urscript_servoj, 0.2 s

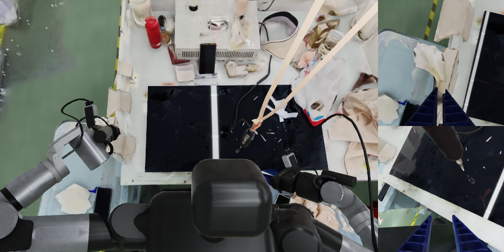R joints 58 -73 -23 -138 -116 34 -125, 188 -231 137, 41 65 -65, 43 -76 -49, 32. L joints -74 117 -73 -139 76 57 20, 330 361 222, 44 10 -89, 26 -96 2, 9. Camera 44 53 1224, 29 0 -96, -1 -100 0
servoj([1.0179, -1.2788, -0.4012, -2.4172, -2.0174, 0.5850, -2.1841]) # right
rq_move(177) # right
servoj([-1.2998, 2.0338, -1.2762, -2.4176, 1.3241, 0.9983, 0.3529]) # left
rq_move(233) # left

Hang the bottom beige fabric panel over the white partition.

rq_move(175) # right
servoj([-1.2514, 2.1017, -1.3521, -2.3274, 1.3807, 0.8512, 0.5023]) # left
rq_move(255) # left
